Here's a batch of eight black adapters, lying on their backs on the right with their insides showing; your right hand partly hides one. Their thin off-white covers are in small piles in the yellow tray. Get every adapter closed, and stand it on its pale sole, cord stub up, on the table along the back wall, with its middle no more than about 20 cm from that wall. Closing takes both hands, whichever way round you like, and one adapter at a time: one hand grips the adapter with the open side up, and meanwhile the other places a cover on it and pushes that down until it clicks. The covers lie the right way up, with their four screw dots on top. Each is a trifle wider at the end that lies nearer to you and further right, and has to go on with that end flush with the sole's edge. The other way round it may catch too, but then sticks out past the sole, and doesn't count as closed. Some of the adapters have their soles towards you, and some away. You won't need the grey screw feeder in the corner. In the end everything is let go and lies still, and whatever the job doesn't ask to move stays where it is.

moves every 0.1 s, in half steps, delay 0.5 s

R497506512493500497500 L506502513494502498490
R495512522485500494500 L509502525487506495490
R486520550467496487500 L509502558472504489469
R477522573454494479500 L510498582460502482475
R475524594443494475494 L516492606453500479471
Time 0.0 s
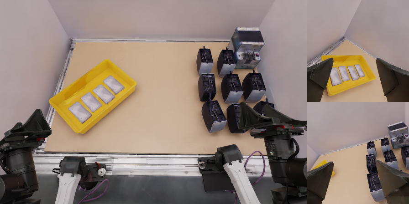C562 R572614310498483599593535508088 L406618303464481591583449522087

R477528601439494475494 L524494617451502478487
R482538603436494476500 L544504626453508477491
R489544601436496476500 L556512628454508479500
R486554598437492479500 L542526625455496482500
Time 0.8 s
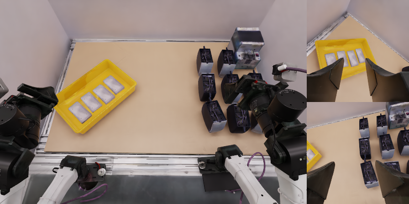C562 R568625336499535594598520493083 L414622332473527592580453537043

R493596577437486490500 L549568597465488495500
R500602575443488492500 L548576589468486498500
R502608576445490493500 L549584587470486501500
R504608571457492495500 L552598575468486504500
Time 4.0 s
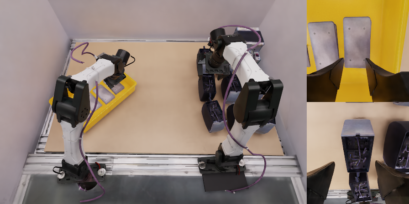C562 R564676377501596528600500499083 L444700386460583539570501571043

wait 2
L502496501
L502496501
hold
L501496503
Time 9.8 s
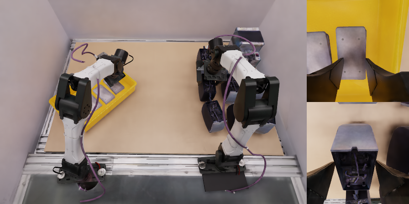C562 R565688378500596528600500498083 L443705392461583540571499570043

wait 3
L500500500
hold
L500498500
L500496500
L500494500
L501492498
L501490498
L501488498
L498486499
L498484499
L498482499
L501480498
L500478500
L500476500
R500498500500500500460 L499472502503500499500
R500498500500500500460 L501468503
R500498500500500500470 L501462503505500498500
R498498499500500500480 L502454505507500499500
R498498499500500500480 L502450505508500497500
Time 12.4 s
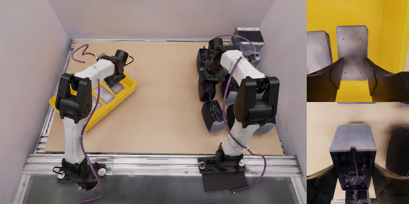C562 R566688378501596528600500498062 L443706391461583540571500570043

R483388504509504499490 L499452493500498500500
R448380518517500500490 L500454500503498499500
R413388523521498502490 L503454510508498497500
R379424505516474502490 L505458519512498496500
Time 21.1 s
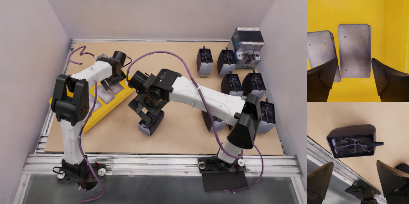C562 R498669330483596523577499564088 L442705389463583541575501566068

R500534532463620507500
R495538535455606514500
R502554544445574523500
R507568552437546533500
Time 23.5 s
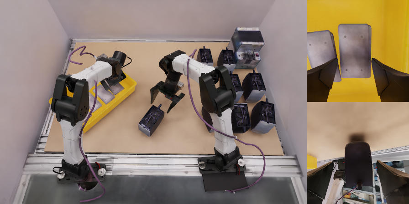C562 R506694347474589461582499443088 L442705389463583541575501566068

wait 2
R499500497499500502500 L499504502503500499500
R496500494498500506500 L499508504
R495506485495500507500 L497512501502502501500
R491510479494500509500 L494516500
R488508476495500507493 L493516497
R482504475500500504493 L493518495
R482496480503500503492 L492516493
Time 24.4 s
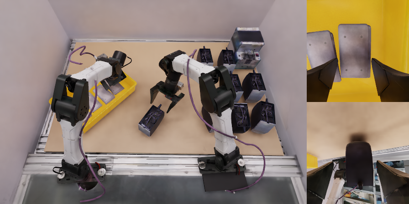C562 R505694347473588461582499443088 L442705389463583541575501566068

R484492481 L493516491
R485484490 L491516490
R488482497 L491516490
R489482500 L492512493
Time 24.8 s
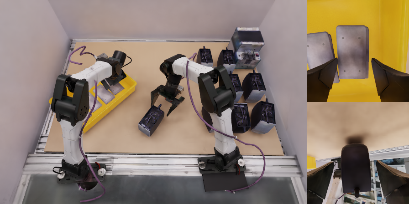C562 R506697344472586457582497442084 L442705390464583543575499566068

R491482501 L494504498
R492482499
R492482499
R492484499
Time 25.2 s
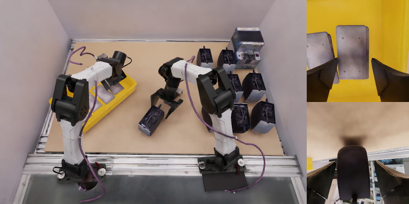C562 R505698341473586457582498443079 L442706389463583542576500565068

R494490498
R496496499
hold
hold
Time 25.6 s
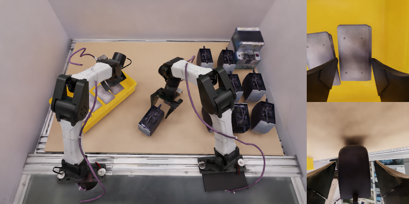C562 R504698341472586458582498443079 L441707389463583542576500565068

hold
hold
hold
hold
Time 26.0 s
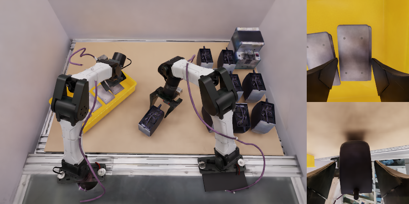C562 R503696341471586459582500442079 L441707389463583543576500565068

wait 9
R500502500498498499462 L501500498498500499472
R500502500498498499462 L501500498498500499472
R500502500498498499473 L501500498498500499479
R500502500498500499481 L503500499498500499481
R500502500498500499481 L503500499498500499481
R500502500498500499481 L503500499498500499481
L504490501503500499490
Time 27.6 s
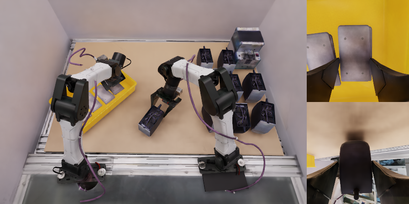C562 R504696341471586459582500442061 L441707389463583543576500565060

L501480503
L498454499506500500490
L495426496510500502490
L497386497512502507490
L498356499514504512490
L520348487514518512490
L543352474513532510490
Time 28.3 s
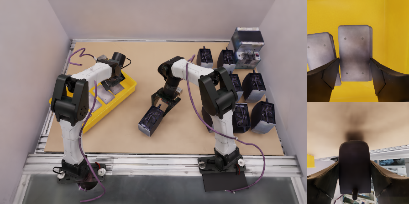C562 R504696341471586458582499442061 L441707389463583542576501565060

L571382431507554503490
L593408404504568500490
L598436375497578497490
L601454366493582495490
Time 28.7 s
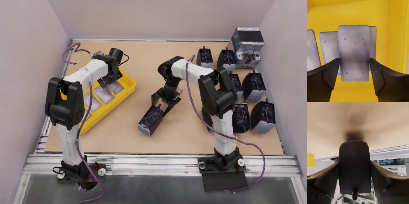C562 R504696341471586458582499442061 L438694386460581543575502566060

L604464370494584493490
L602470369493582495490
L605480368498584495490
L606486366500584496490
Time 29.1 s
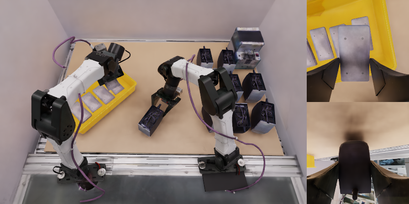C562 R504696341471586458582499442061 L445676375469578553588502548060

L605498361502584494490
L607498362503582493490
L603502367503578493490
L602500375504574491490
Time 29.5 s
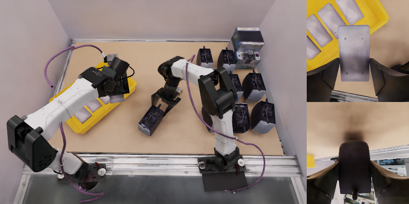C562 R504696341471586458582499442061 L458669354491580559599502512060

L583500406503558493490
L568500433502542490490
L550498466502526490490
L539498483500516489490
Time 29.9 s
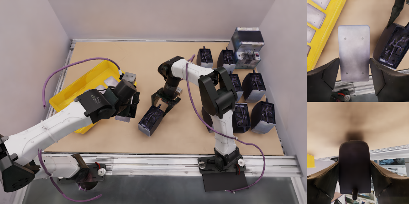C562 R504696341471586458582499442061 L472667329518580558594503467060

L533496492500510489490
L535496493500510489490
L535496493500510489490
L535496493500510489490
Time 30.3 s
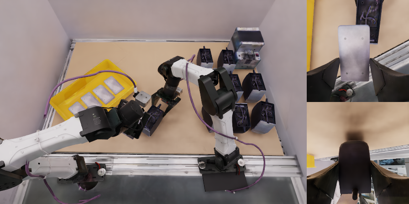C562 R504696341471586458582499442061 L479668317530580552584503447060

L533496494500510489490
L523498496500506494490
L513500499
L506502500
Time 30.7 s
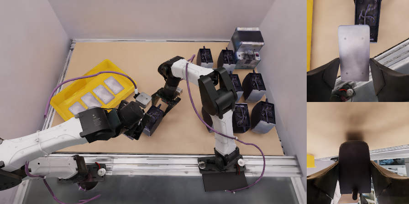C562 R504696341471586458582499442061 L479668317530580552584503446060

L502504501
L499504502
L497504501
L497504501
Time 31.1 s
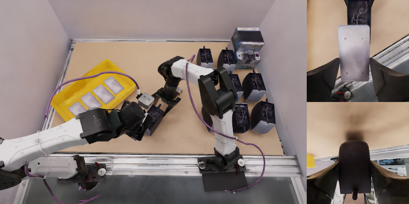C562 R504696341471586458582499442061 L483667316536578551582499443060

hold
hold
L509500510501500498490
L522500520503502497490
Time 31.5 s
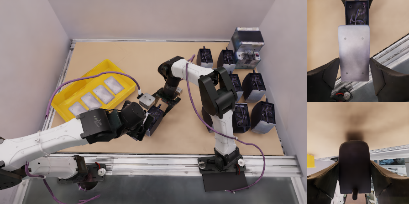C562 R504696341471586458582499442061 L483667316536578551582499442060

L542506541504502495490
L559508558505502493490
L562510570506500491490
L565504574508500490490
L555494561507500488490
L545490548507500488490
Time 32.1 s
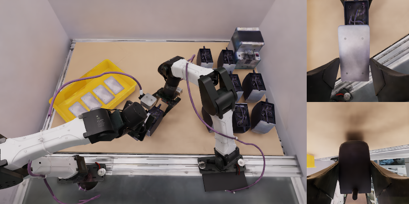C562 R504696341471586458582499442061 L485669317536578550581501441060

L530488534506500490490
L520486525506498491490
L516482519504498491490
L510482517503498493490
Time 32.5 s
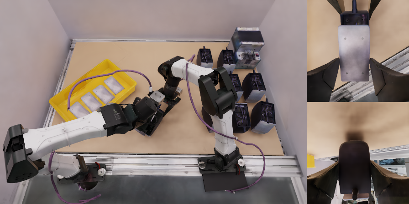C562 R504696341471586458582499442061 L491676324533580550581503441060

L509480515503498493490
L509480515502498494490
L509480515502498494490
L509480515502498494490
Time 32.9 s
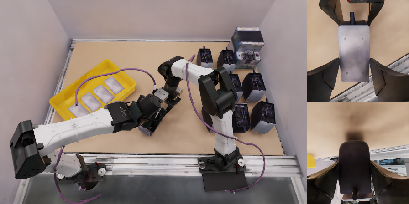C562 R504696341471586458582499442061 L494678328534579551581503441060

L506482513502498494490
L506486507
L504492501
L504494500
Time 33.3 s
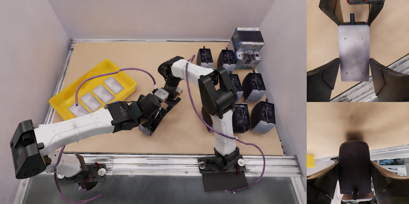C562 R504696341471586458582499442061 L494678328535579551581502441060

L503496499
hold
hold
hold
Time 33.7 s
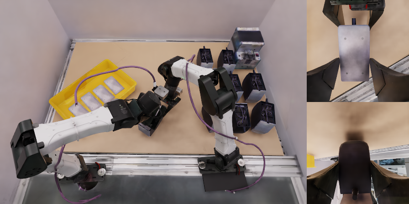C562 R504696341471586458582499442061 L495676329536578552581501442060

L502498501
L504500501503500497490
L501504503
L500508504
L494514500
L488520497
L484522496
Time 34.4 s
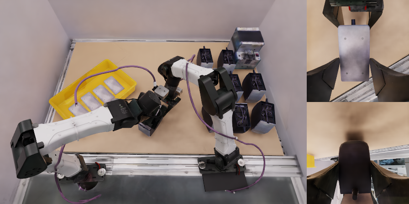C562 R504696341471586458582499442061 L495676330536578552581501442060

L483522495498500506490
L484520496498500506490
L484518496498500506490
L484518496498500506490
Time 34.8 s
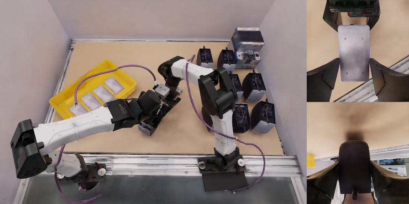C562 R504696341471586458582499442061 L497675331539575553581499442060

L484518496498500506490
L485516494
L489510496
L494502498
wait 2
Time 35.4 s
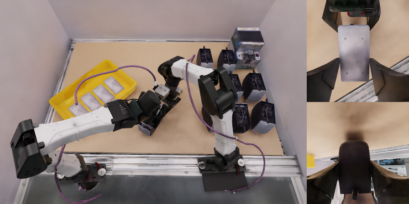C562 R504696341471586458582499442061 L497676331538576553581500442060

hold
hold
hold
hold
